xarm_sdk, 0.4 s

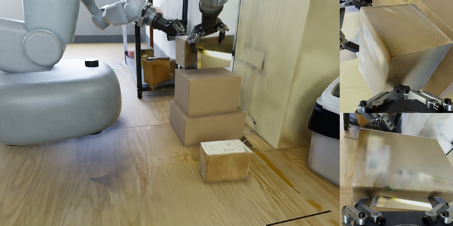R 518 -321 375, 25 61 -75, 95 -2 30, 97. L 518 -191 380, 71 -57 -41, -16 43 -89, 0. Camera 159 -1120 507, 25 88 -41, 96 -27 1
right.set_servo_cartesian([517.6, -320.8, 375.2, 158.3, -35.7, 101.8])
right.set_gripper_position(850)
left.set_servo_cartesian([518.4, -190.7, 380.5, -114.5, 12.6, -134.6])
left.set_gripper_position(0)

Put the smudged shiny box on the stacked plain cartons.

right.set_servo_cartesian([541.7, -307.8, 357.8, 157.2, -36.9, 103.5])
left.set_servo_cartesian([536.3, -194.5, 363.5, -111.6, 15.4, -133.5])
